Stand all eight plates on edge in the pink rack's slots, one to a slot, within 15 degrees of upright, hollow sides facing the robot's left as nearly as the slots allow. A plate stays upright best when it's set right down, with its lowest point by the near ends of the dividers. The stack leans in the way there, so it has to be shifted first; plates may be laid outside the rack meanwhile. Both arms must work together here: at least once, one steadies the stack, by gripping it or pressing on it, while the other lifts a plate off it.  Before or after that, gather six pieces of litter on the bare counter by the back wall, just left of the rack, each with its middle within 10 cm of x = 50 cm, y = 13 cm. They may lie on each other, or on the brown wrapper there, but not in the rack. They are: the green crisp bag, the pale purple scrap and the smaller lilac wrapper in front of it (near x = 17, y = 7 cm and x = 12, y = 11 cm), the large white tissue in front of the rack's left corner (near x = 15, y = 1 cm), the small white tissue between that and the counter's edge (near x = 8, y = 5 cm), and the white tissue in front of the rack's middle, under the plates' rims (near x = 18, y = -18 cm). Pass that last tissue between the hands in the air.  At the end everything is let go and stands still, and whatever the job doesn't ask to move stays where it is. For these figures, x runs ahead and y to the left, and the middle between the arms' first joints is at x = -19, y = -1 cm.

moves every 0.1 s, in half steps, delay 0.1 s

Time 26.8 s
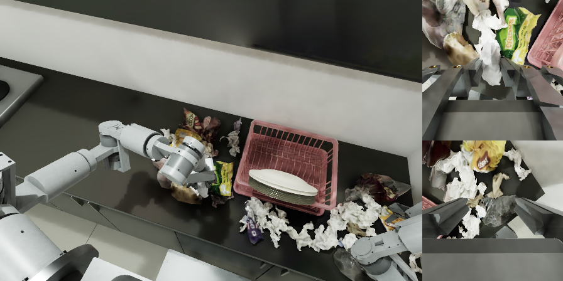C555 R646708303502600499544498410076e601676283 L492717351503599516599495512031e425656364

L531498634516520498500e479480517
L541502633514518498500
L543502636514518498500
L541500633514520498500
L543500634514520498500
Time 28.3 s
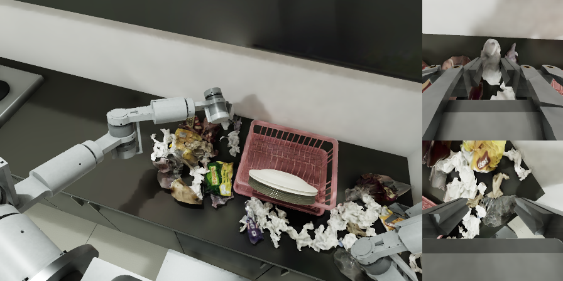C555 R646708303502600499544498410076e601676283 L518734436518590540595494471030e435646365

L500506500
hold
hold
L500500500500500500524
L500500500500500500524
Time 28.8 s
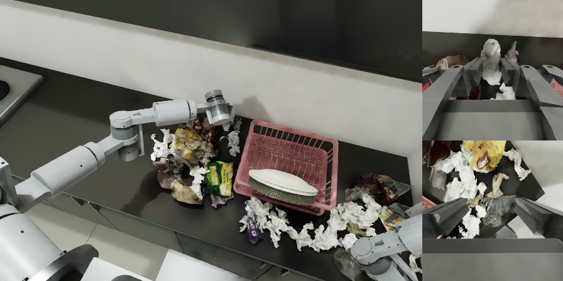C555 R646708303502600499544498410076e601676283 L518735436518590540595494471033e437646364

L500500500500500500517
hold
hold
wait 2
L496476489
L491454478
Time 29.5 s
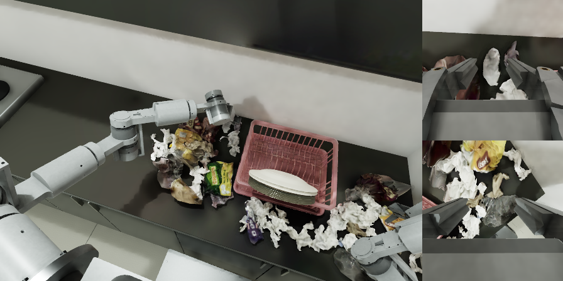C555 R646708303502600499544498410076e601676283 L518735434518590540595494470053e436646364

L481444461
L476438444498500502500
L463458410493500505500
L455476380489500506500
L448484371487502506500
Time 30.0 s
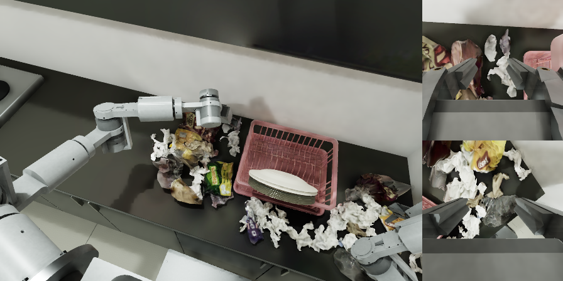C555 R646708303502600499544498410076e601676283 L512722417516592536595495471053e424645370

L451486365487502506500e469534493
L449486363487502508500e482536487
L450486361487500508500
L453486364487500506500
L455488364487502506500
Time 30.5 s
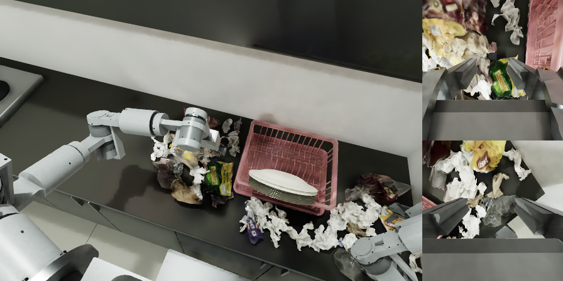C555 R646708303502600499544498410076e601676283 L498717380510596525596497471053e419652368

L479496368487502508500
L503506371485502508500e552538459
L530516389485502506495e566534453
L552524405485502506495
L544520432489502504494
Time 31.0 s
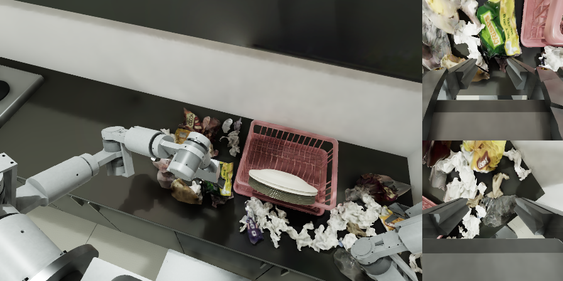C555 R646708303502600499544498410076e601676283 L498719347504599511595499470051e428660360

L531514456493500503500
L515506480
L505500495
hold
hold
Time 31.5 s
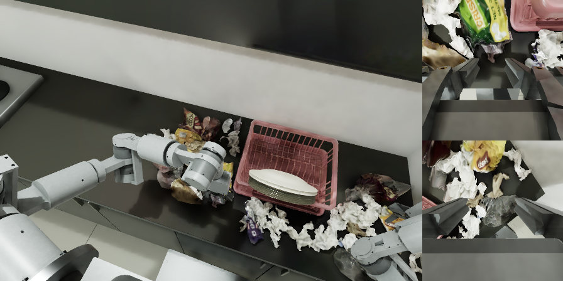C555 R646708303502600499544498410076e601676283 L504721338502600506595500470047e436661355

hold
L500520502
L499540504
L497556506
L499566506
L499558504
L500548502
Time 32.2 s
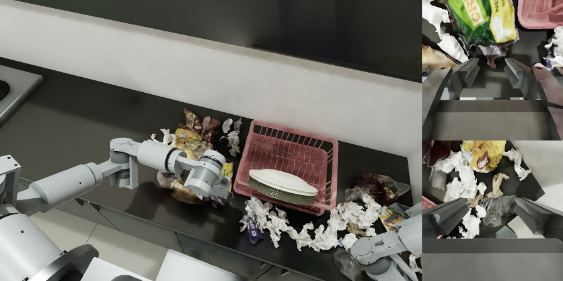C555 R646708303502600499544498410076e601676283 L504733339502600506596500471047e433665353

L500540502
L500534500
L500524500
L500514500
L500506500
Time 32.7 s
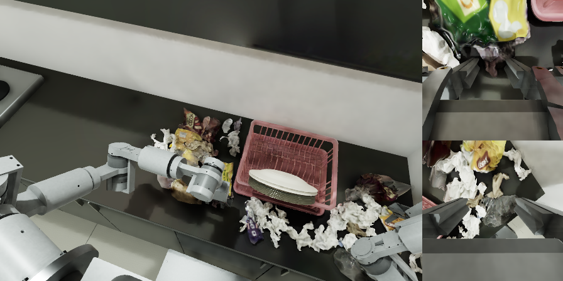C555 R646708303502600499544498410076e601676283 L504742340502600506596500471047e431668352

hold
L500502500500502500495
L500502500500502500495
L500500500500500500494
L500500500500500500494
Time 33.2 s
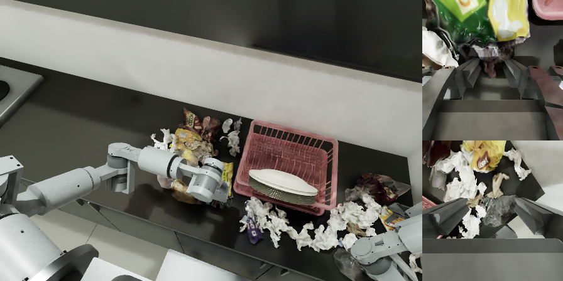C555 R646708303502600499544498410076e601676283 L504743340502600506595499470042e430668352

L500500500500500500495
L500500500500500500494
L500500500500500500494
L500500500500500500495
L500500500500500500494
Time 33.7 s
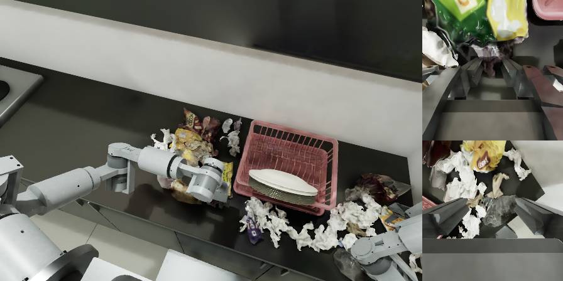C555 R646708303502600499544498410076e601676283 L504743340502600506595500470033e430668352

L500500500498500500494
L500500500500500500495
L500500500500500500494
L500500500500500500494
L500500500500500500494
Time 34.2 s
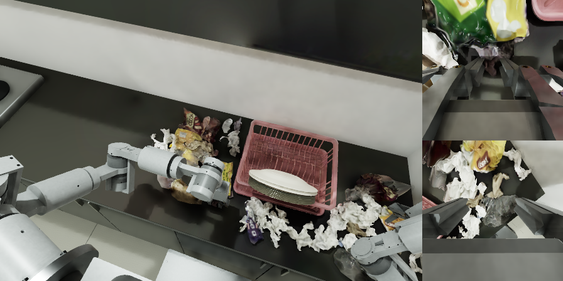C555 R646708303502600499544498410076e601676283 L504743340503600506595499470027e430668352

L500500500500500500494
L500500500500500500495
L500500500500500500494
L500500500500500500494
L500500498500500500494
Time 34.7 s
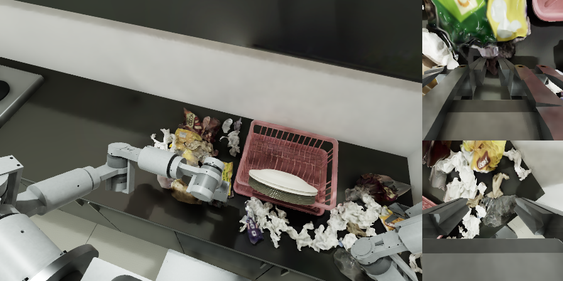C555 R646708303502600499544498410076e601676283 L504743340503600506595499470020e430668352

L500500498500500500494
L500500500500500500495
L500500500500500500495
L500500500500500500507
hold
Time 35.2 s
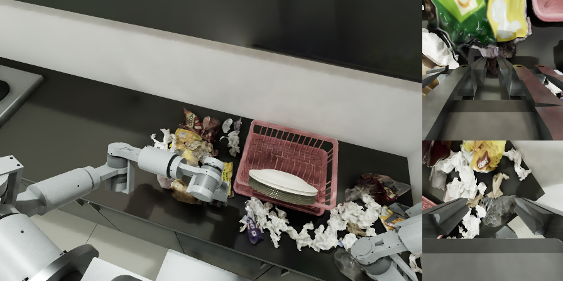C555 R646708303502600499544498410076e601676283 L504743340503600506595499470018e430668352

hold
hold
L494496475
L485492451
L483468453
L483444463
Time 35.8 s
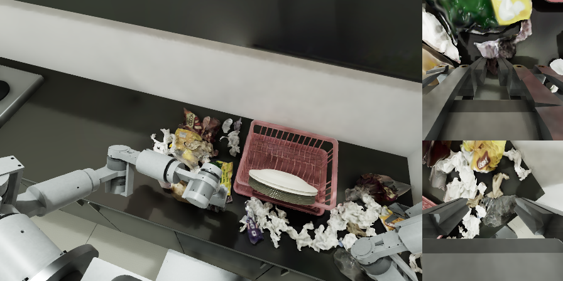C555 R646708303502600499544498410076e601676283 L502741334502600506596500470018e430669351

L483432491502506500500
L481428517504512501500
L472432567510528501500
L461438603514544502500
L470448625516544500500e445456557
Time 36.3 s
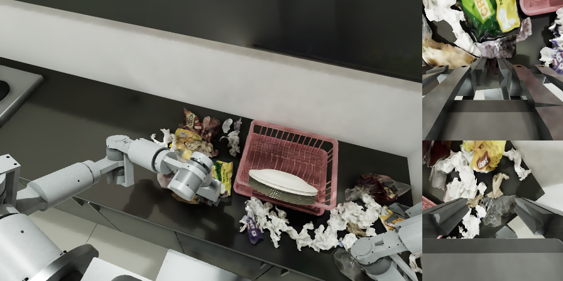C555 R646708303502600499544498410076e601676283 L495724340503599511589503454017e429663357

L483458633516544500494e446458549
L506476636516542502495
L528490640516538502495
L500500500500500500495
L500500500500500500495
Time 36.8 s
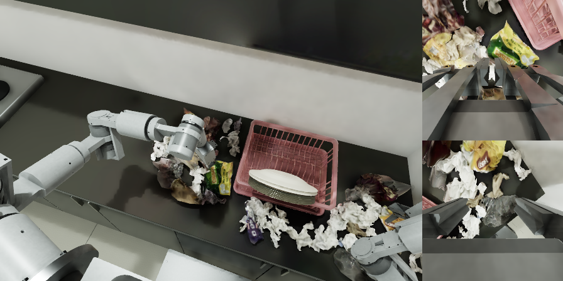C555 R646708303502600499544498410076e601676283 L495717370508597522567511427006e418651369

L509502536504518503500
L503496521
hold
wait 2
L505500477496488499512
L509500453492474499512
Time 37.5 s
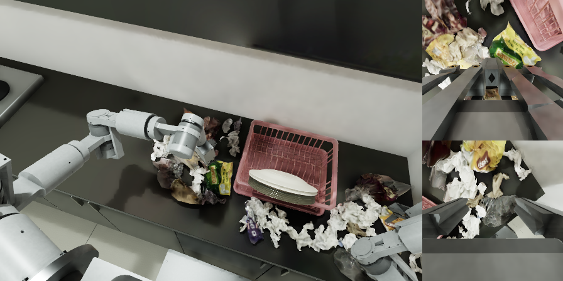C555 R646708303502600499544498410076e601676283 L495717372507597522566512426001e419651368

L516500421488464498534
L520500402484454498526
L521500398484454498538
L521500400484454498524
L517502424488466498525
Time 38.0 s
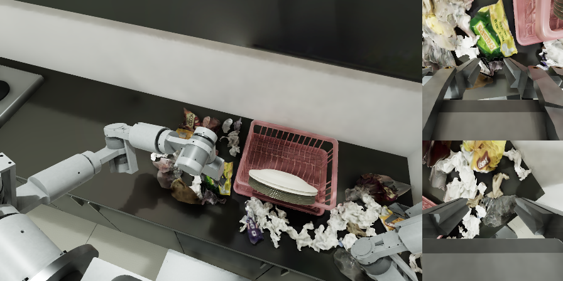C555 R646708303502600499544498410076e601676283 L500717350503599511590503457048e431657361

L511502449492480499512e523526469
L504500474496490499507e509518481
L501500492
hold
hold
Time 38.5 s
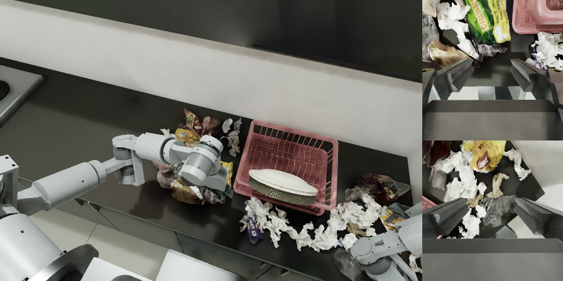C555 R646708303502600499544498410076e601676283 L502717340502600506595500469065e435661355

hold
L501502506503510496500
L503504510507522495500
L501506518511536492500
L505508523516546488500
L504510527518550488505
L504510529518554488505
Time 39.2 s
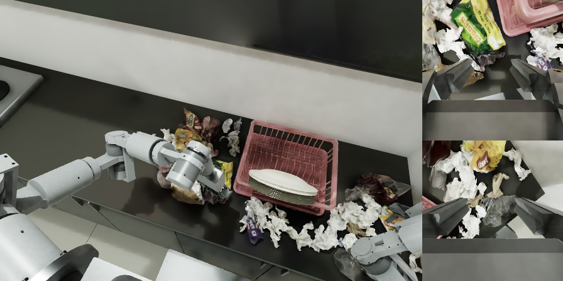C555 R646708303502600499544498410076e601676283 L503718344513598514581498441065e428662359

L504510529516554486505
L504510527516554486500e423512515
L502510529518554486500e422514509
L502510527518552486500
L502510525516548488500
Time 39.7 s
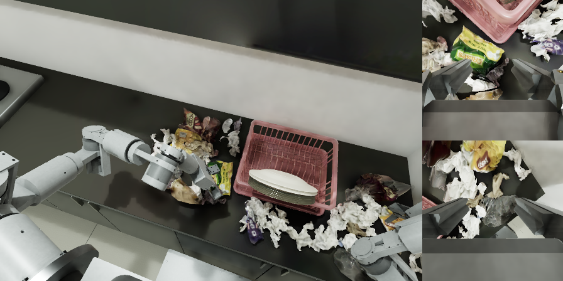C555 R646708303502600499544498410076e601676283 L505720351535592518539503408069e409662364

L503508523514544490500
L501506518509532493505
L500506512507520495505e465510493
L499502506505510497500e483516489
hold
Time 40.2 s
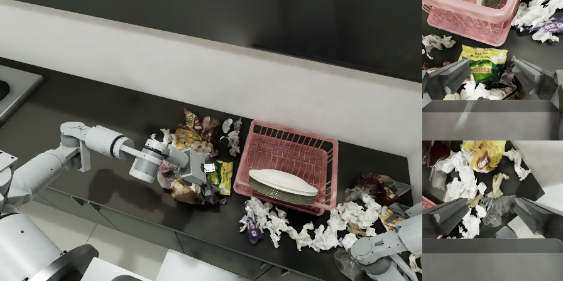C555 R646708303502600499544498410076e601676283 L505722356546588514508512401072e394661366

hold
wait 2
L510518503
L519536507
L525552506498500502500
L531560507
